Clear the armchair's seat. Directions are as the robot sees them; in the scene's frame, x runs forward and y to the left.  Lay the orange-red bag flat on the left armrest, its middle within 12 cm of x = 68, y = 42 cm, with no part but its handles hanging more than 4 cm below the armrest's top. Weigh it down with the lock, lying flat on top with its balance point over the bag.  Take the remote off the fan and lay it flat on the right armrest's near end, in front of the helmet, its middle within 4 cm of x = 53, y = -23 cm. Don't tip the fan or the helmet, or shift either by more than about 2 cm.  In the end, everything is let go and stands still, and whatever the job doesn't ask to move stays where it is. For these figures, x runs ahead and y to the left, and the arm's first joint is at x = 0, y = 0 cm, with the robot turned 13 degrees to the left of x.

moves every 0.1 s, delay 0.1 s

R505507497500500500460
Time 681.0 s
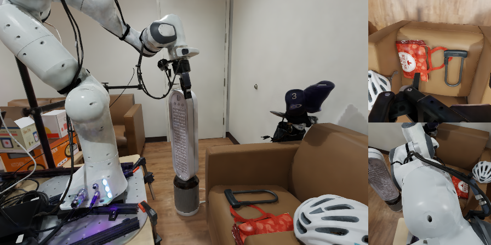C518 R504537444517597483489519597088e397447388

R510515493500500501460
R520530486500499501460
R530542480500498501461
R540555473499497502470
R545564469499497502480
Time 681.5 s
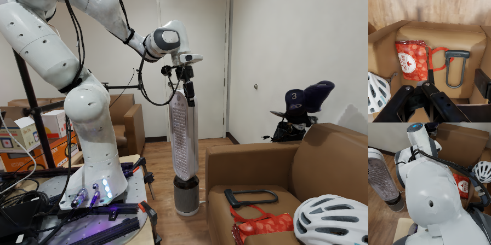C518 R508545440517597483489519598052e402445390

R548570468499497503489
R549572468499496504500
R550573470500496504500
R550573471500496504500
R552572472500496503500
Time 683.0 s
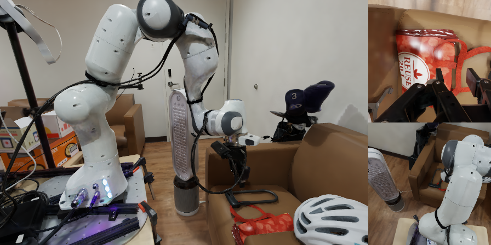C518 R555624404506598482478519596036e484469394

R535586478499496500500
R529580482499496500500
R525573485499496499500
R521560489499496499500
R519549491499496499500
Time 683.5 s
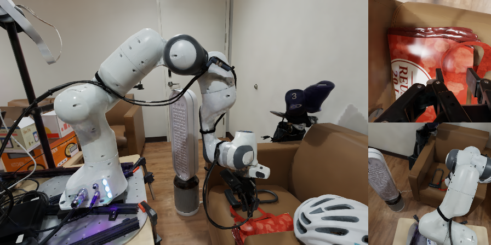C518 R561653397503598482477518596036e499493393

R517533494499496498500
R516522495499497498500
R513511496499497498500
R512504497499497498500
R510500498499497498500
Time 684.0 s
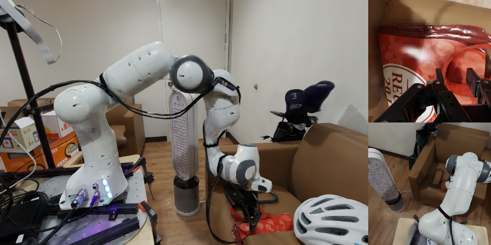C518 R563665395503598482476518595036e503505392

R508499498499497498500
R507499498499497498500
R507499498499497499500
R506500498
R504500499
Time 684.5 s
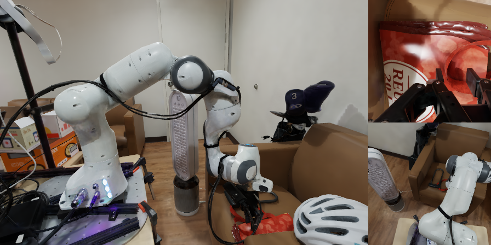C518 R565664395505598482474518595036e503505392

R502501499
hold
hold
hold
hold
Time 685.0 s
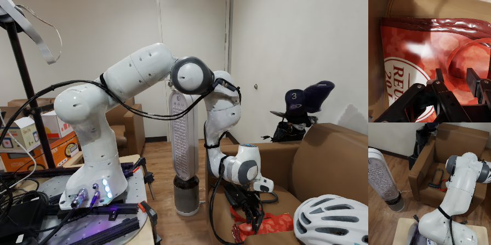C518 R566665395505598482473519594036e503507393

hold
R500507498501501499500
R500515498
R501521497
R502525498
R503523499
R504520499
R504513500
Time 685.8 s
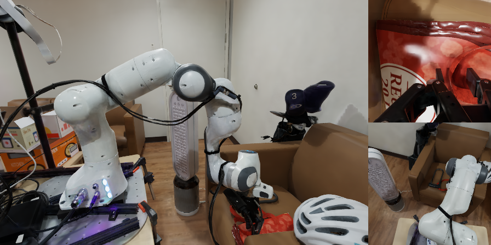C518 R565671393505598482473519594036e504512392

R504507501
R503503501
R503501501
R503501501
R502502501
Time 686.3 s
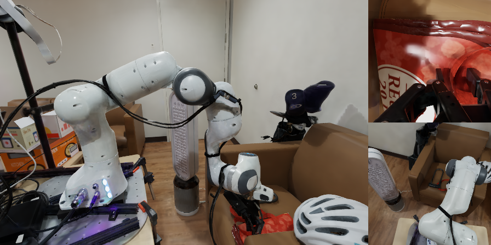C518 R566673393505598482473519595036e505514392

R501502501501501499464
R500502501501501500464
R500501501500501500467
R498501499500501500477
R498500499500501500486
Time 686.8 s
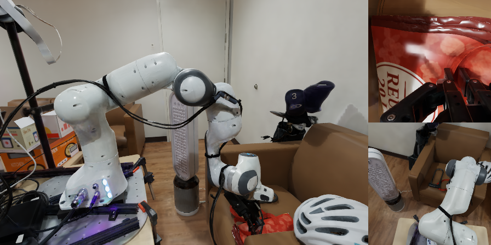C518 R567674393507598483473518595011e505515392

R498499499500501500492
R498499500500501500493
R498499500500501500494
R498499500500501501494
R498499500
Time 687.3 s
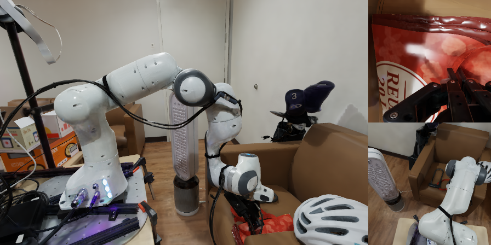C518 R567674393507598483474518595006e505515392

R498499500
R498499500
R498499500
R498495500498500501495
R498491499496500501495
R498489499495500501495
R498487499494500501495
R498487499495500501495
R499488499496500501495
R499488498
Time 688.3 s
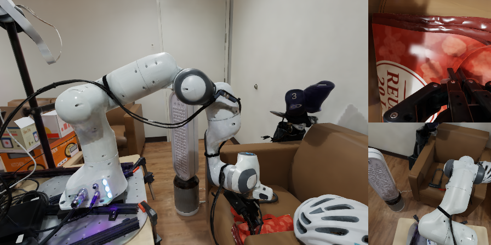C518 R566674394506598480474521594006e505515395

R499488497
R500488497
R500488497
R499489498
R499492499
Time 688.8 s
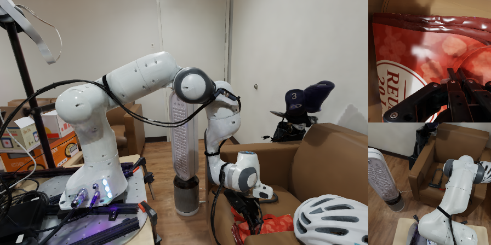C518 R566673393506598479474522594006e504514395

R498495499
R498499499
R499501499
R500502499
R500502499
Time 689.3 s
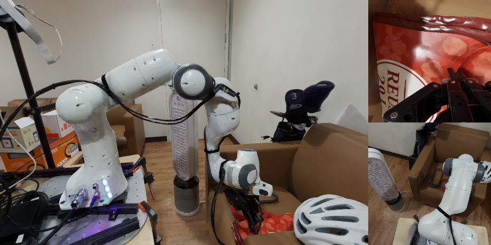C518 R566670393505597477474523594005e504511396

R500502499
R500502499
R500502499
R500502499
R500502499
R500502499
R500502499
R500502499
R500502499
R500502499
R500502499
R500502499
R491502500500496499495
R481502500500492499495
R467502501500486500495
R456500501500482500495
R449497501499480500495
R445493501499479500495
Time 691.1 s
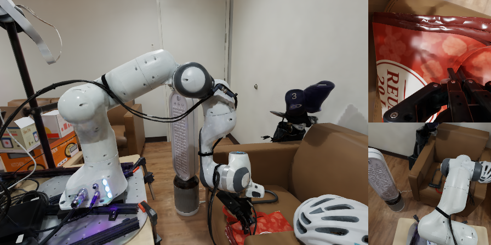C518 R558673394509597480462522590005e503511401

R444491502499479501495
R444490503498479501495
R456477504499484501495
R467464506499488501495
R483449512500493501495
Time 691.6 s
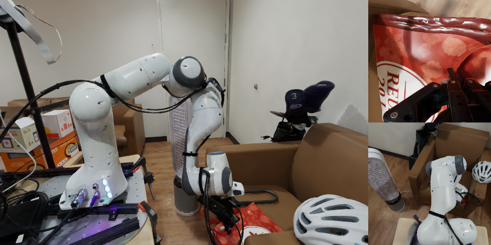C518 R540670393514597481442524578005e498510419

R494437516501496500495
R504424524502501500495
R509416528501505500495e477400446
R512408535501506500495
R514401538502505500495
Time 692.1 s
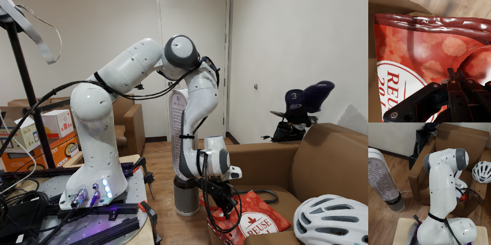C518 R540651397514597479443525578005e492492418

R514399539501504500495
R511400539501503501495
R509409548500503501495
R508417556500502501495
R507434569499503501495
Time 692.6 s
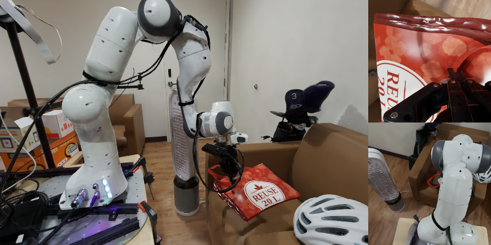C518 R548619412513597479453525584005e479465404

R508448578499504501495
R510467586499505500495
R512481592499506499495
R512493595499507499495
R514501597499507499495
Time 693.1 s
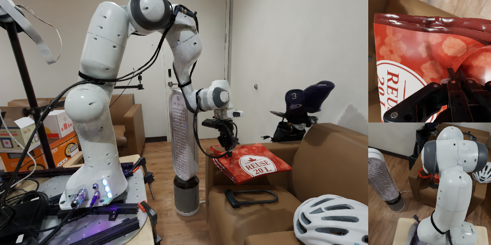C518 R550603440511597477459526588005e471460409

R516505598499507500495
R517507599499507500495
R518507599499507500495
R518507599500507500495
R517506592500506500495
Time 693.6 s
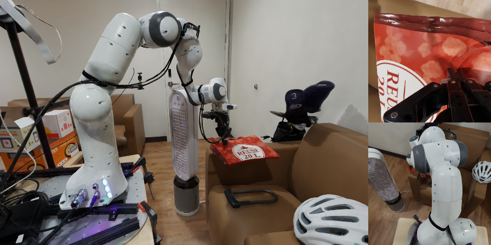C518 R552604473510596474468527591005e476471423

R516505585500506500495
R515505571500506499495
R513505561500507499495
R512508552500505500495
R511509546500503500495
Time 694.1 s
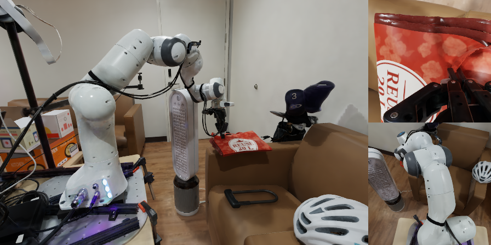C518 R554606497508596473475529593005e479486436

R510515540
R508519535
R506524528
R505527522
R505522516
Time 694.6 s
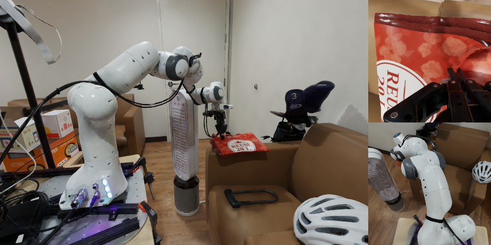C518 R556613507508596472477529593005e481499442

R505516513
R505507511
R505500511
R504498511
R503499510
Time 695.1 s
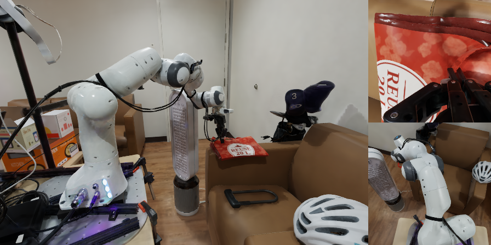C518 R556619508507596472477529593005e481505444

R503499510501500499525
R503498509501500499525
R502499508501500499524
R501499505500500500515
R500500502500500500506
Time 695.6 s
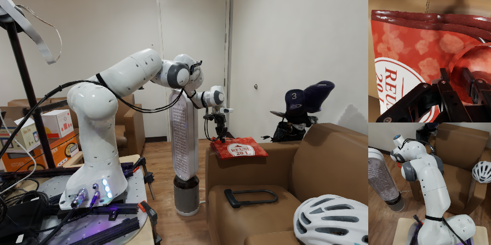C518 R557619511508596473477528593028e481506445

hold
hold
R499500498
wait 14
R499490501
R498481504
R498467497500500501540
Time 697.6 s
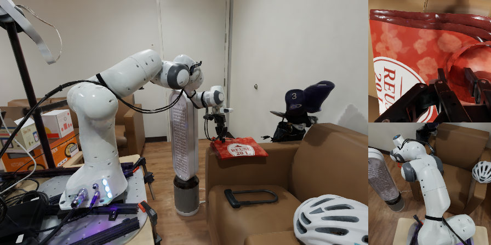C518 R557619511508596473478528593031e481506444

R497454490500499501540
R498460473503490502540
R498471457505480503540
R498483437507473503537
R497490422508469503527
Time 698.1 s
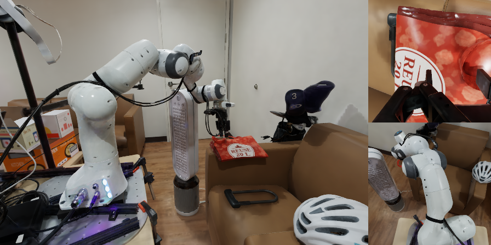C518 R559609504509596475469526591065e481494439

R495491413508468502518
R493489412509467502510
R492487416509466501500
R492486420509465501500
R493491431509464500500
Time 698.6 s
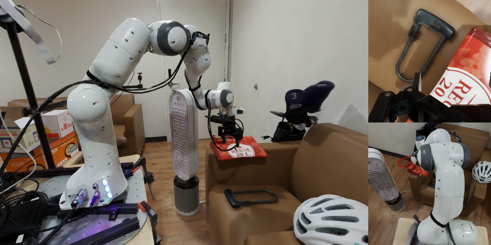C518 R561610470510599489437515576088e483475417

R496496440510463500500
R498512453510462500500
R502527462511462500500
R504549482511463499500
R508567501511465499500
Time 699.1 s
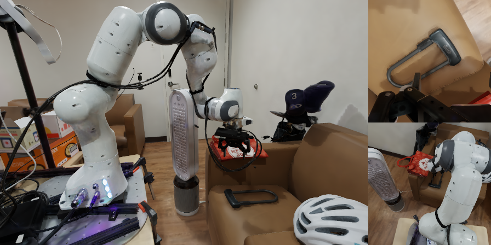C518 R557615443507600503410505544088e485471397

R510580519512466500500
R513585530512467500500
R519577533513469499500
R524568531512470498500
R527562528510479497500
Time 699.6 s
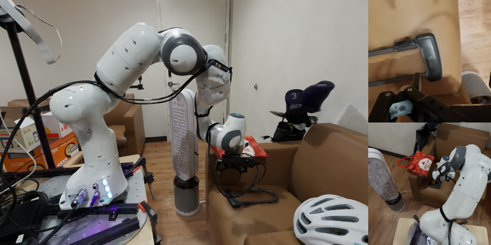C518 R552642443497599514400496505088e498490389

R527560526507488496500
R525553523505494496500
R524547523504496495500
R524535520503497495500
R524526517502497494500
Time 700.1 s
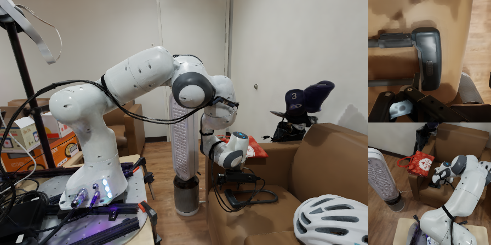C518 R553662448493598520400494493088e504510387

R524515513501498494500
R523508510501498494500
R522503509501498494500
R521502508501498494500
R519502508501498495500
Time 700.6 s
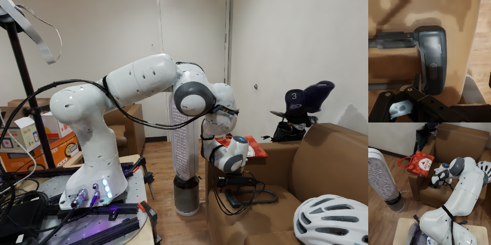C518 R554666449493598520400495492088e505515388

R519502508501498495500
R515503507501498496500
R510503505501499497500
R505502503
R502501501
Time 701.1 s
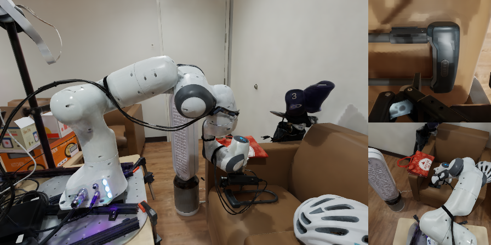C518 R558667451497598521400499490088e505517389

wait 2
R499498499
R499498499
R499498499
R499498499
R499498499
R499498499
R499498499
R499498499
R499498499
R499498499
R499498499
R499498499
R499498499
R499507501
R498517504
R498527506500499500500
R498536509
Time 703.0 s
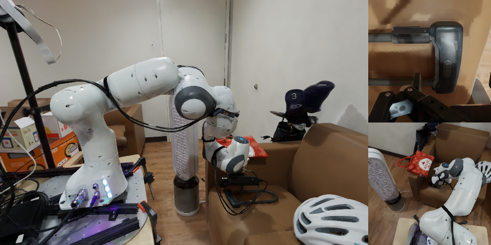C518 R559668451497598521400499491088e505519390

R501542511
R504544512
R506538511
R507533510
R508524507
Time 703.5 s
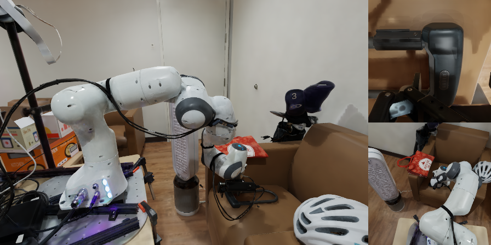C518 R556678453496598521401498490088e505527392

R508517505
R507513504
R506510504
R505510504500499499460
R504510504500499499460
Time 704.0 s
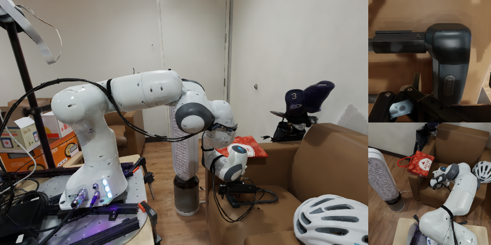C518 R558680454497598521400499490087e505530393

R503510504500499499460
R501508503500500500460
R501505501500500500460
R497503500500500501460
R496503499500500501460
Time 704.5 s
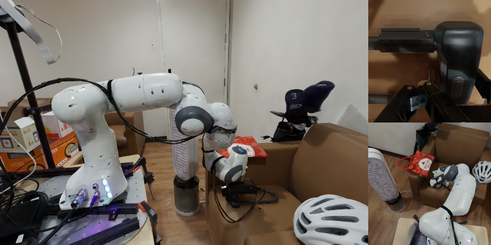C518 R559682455498598521401500490054e505533394

R496503499500500501460
R496503499500500501460
R496503499
R496503499
R496503499
R496503499
R496496498
R496489497
R496481496
R496473494
R496471494
R496468493
R498469494
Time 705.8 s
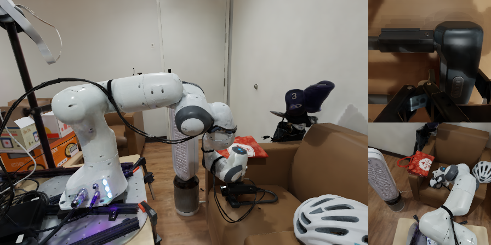C518 R559682455498598521401500490054e505532393

R500469495
R501470497
R502470498
R503471498
R503471498
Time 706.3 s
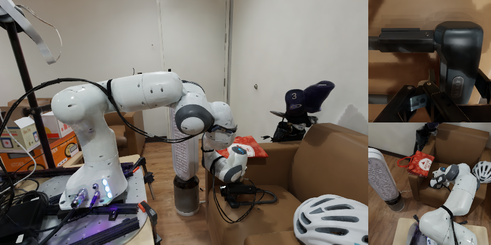C518 R558681454497598521401499490054e505531393

R503472498
R501476500
R499482501
R497490502
R497497502
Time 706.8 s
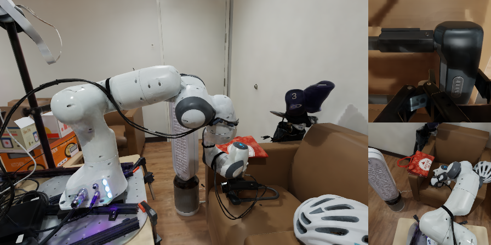C518 R559674453498598521401500490054e505525391

R499502502
R501504501
R503504501
R504503501
R504503501
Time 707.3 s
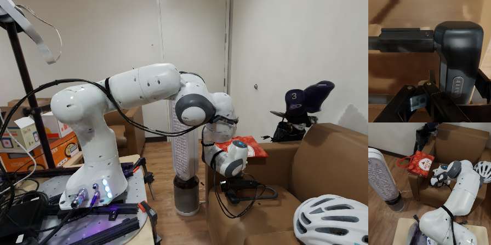C518 R558673453497598521401499489054e505523391

R504494499
R504485496
R504466491
R503448486500501500490
R501427481
R498413477499501500490
R498404479
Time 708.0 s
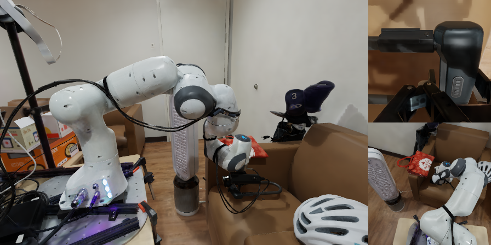C518 R561661451498597523400500491054e504514386

R497401481
R499402487
R501404493
R505406501
R509408507
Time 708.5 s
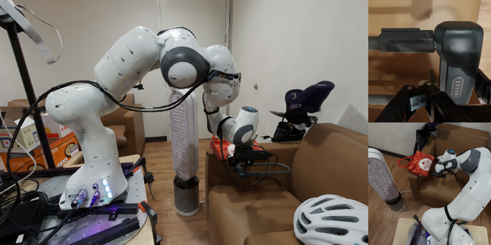C518 R565628447499598522400501492054e497491377

R513419527
R516430544e487472527
R518454565e501493540
R521474581
R522491588
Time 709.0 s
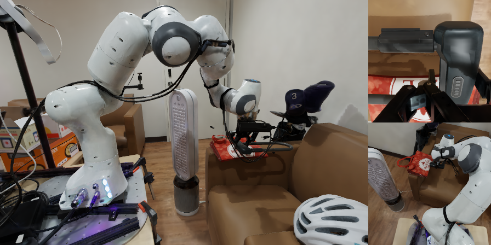C518 R569602458498598520400500491054e492479382

R524503590
R526510581502502501490
R527513571503503502490
R527513556503503501490
R527511545502503501490
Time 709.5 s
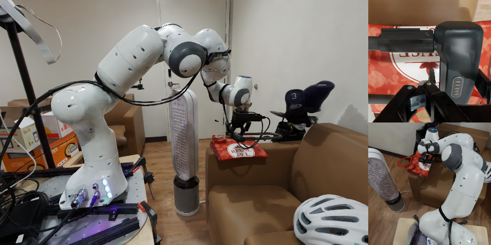C518 R571602488498598519401500490054e496487399

R524511535502502501490
R522511530
R519514526
R517517524
R515521520
